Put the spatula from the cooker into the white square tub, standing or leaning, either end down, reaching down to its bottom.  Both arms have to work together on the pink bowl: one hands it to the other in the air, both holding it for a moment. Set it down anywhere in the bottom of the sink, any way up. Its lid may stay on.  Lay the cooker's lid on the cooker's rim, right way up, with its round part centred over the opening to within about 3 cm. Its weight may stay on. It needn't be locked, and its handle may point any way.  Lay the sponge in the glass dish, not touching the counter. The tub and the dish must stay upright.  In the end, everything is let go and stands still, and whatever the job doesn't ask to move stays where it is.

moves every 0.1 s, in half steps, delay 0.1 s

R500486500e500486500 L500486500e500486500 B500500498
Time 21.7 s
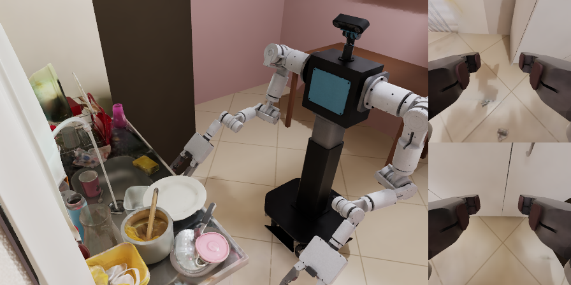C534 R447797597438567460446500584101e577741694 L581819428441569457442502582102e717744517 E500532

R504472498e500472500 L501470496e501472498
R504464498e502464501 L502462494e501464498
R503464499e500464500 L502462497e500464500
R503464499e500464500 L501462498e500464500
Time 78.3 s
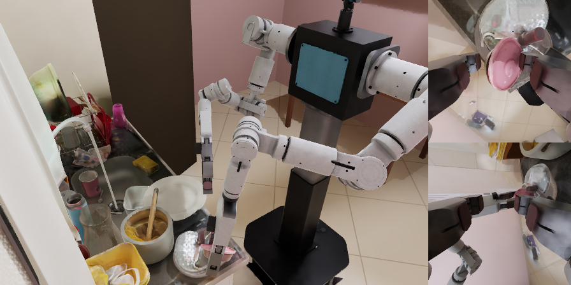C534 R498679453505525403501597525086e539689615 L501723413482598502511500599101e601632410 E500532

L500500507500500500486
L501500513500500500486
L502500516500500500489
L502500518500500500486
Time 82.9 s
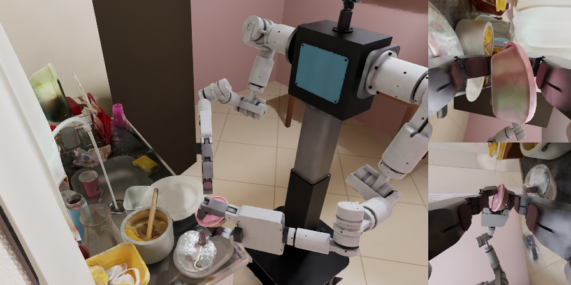C534 R498679452505525403501597525086e539689615 L486689425406510533487401494004e647688446 E500532

L493492507528482512500e543514551
L498498511522486507500
L498500503512492503500
L499498504e511502498
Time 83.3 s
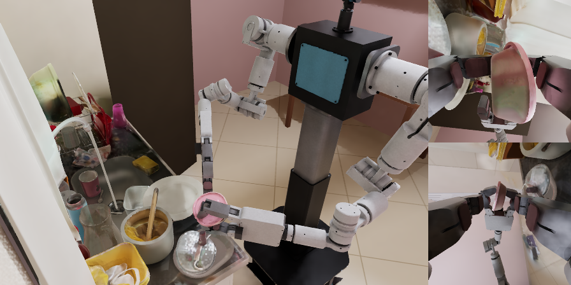C534 R498679452505525403501597525086e539689615 L485687428402497522497404473004e653691458 E500532

Le512502486
hold
hold
hold
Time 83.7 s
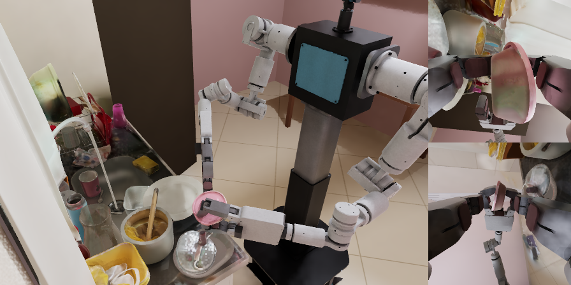C534 R498679452505525403501597525086e540690614 L485687427402497521498404474004e653691458 E500532

hold
R506502487502506487500
R513504473502514475500
R517506453502514475492
R517510442501512477492e519494465
R512510438501506488500e488490478
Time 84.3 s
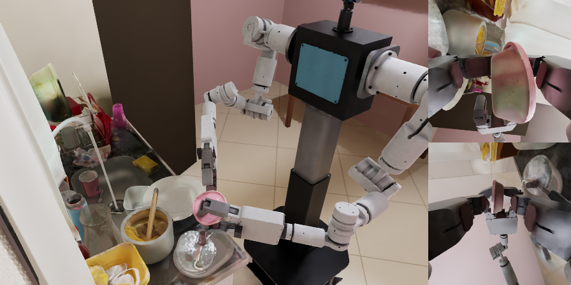C534 R499681446500527404519595526076e546690608 L485687427402497521498404474004e653691458 E500532

R507516442501500498495
R501514452500500500494
R501508462
R502502479500500500471e472494503
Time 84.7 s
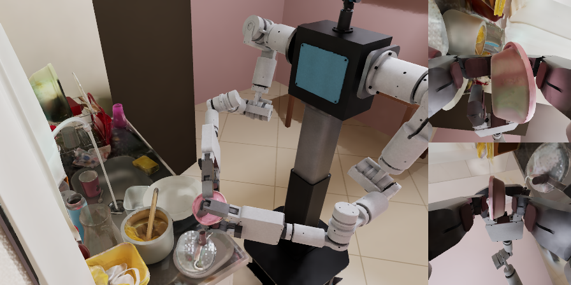C534 R500684435500527404523594526071e544688604 L485687427402497521498404474004e653691458 E500532

R499500494500500500473e472496513
R498504503502500501505
hold
hold
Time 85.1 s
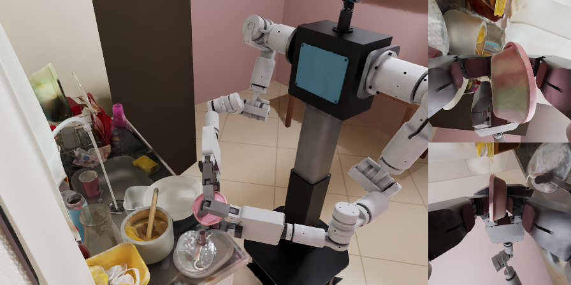C534 R500684433500527404522594526041e541687604 L485687427402497521497404474004e654691458 E500532

hold
hold
hold
hold
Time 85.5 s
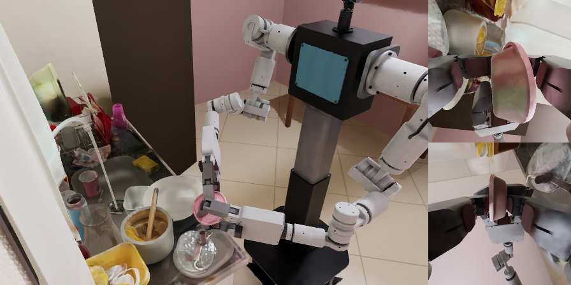C534 R500684433500527404522594526042e541687604 L485687427402497521497404473004e654691458 E500532

hold
hold
R499500494500500500491
R499502490500500500491
R501502488500500500496e476494508
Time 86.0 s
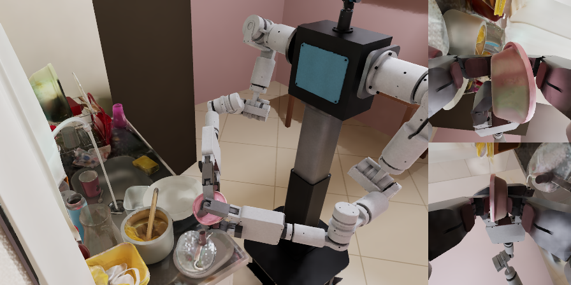C534 R500684433500527404523594526033e541687604 L485687427402497521497404474004e654691458 E500532

R501504488500500500489e469494510
R499506487501498503491
R500504486502500501488
R499504487500500500495
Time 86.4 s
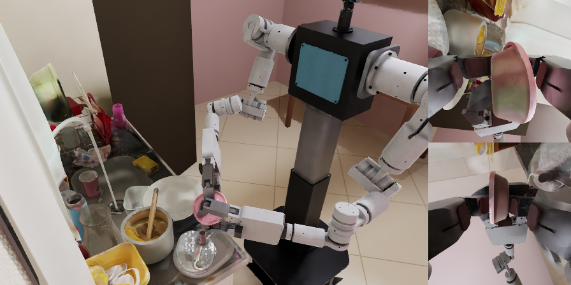C534 R501684430500527404523594526014e537686604 L485687428402497522497404473004e654691458 E500532

R501502488e479494505
R499502490e474492507
R498504492
R499502494
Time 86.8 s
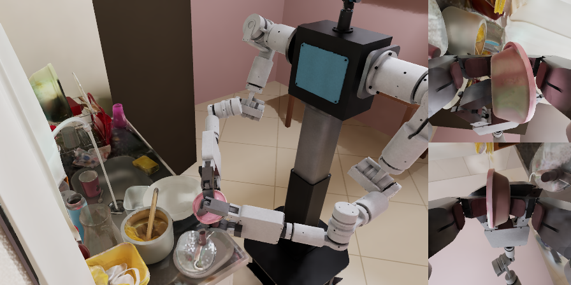C534 R501685427500527404523594526005e534685604 L485687428403496522497404473004e654691458 E500532

hold
hold
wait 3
L508500498
L517500497
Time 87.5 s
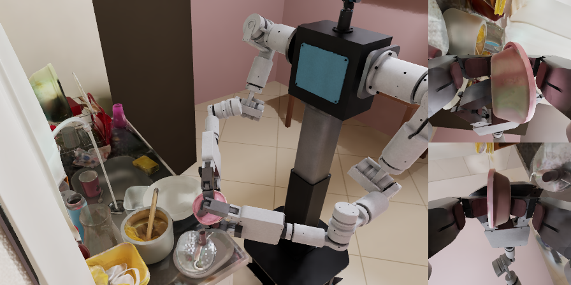C534 R501685427500526404523594526005e534685603 L485687427402497522497404473004e654691458 E500532

L521500495500500500522e539508474
L523502494500500500522e545508465
Re482496509 L525506495498502499530
Re478494512 L523502491498500499519
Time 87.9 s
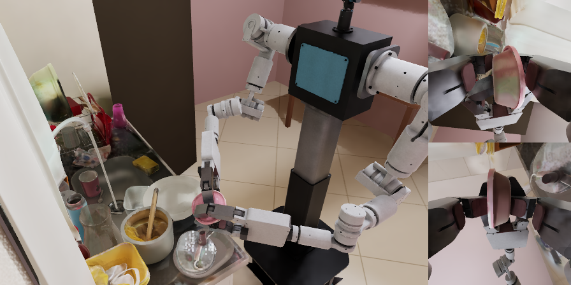C534 R500685427500527404523594526005e533685603 L489687425402497521497404474036e661693454 E500532

L523504484500500500533
L524506478500500500526e528500468
L538512458498510499529e527494424
L552516448498520499519
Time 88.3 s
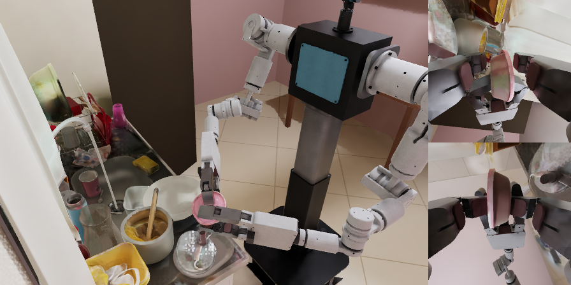C534 R500686427500527404522594526005e531685605 L495689422403497523497404473081e665692448 E500532

L562502436473522508514
Re484494509 L570492446448526516506
R488492521502502501500e477496520 L565482461436522520500
R475490544505502503500 L554474476429516522500
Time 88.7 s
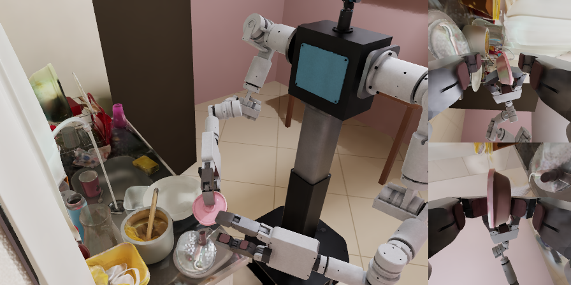C534 R500686427500527404523594527005e529684606 L509690412408498540501400499101e667688427 E500532

R459482571509502504500 L554474488427516523500
R447474590512504503500 L554474491427516523500
R440468597512504503500 L553474490427516523500
R440470600512504503500 L554474491427516523500
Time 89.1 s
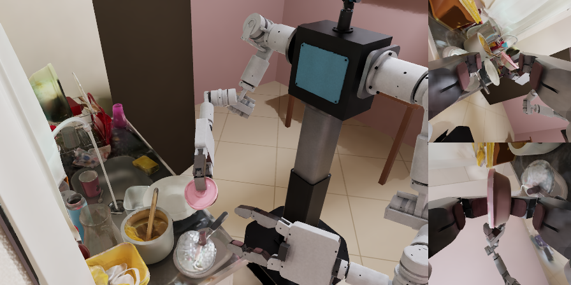C534 R492682443498534406521592533005e523683614 L520684410414507550521416549101e670682415 E500532

R436468602511504505500e461486544 L553474490428516524500
R436468602511504505500e464484539 L554474491428516524500
R434472598512504503500 L549476492435514521500
R430474597512506503500 L545480494440514517500
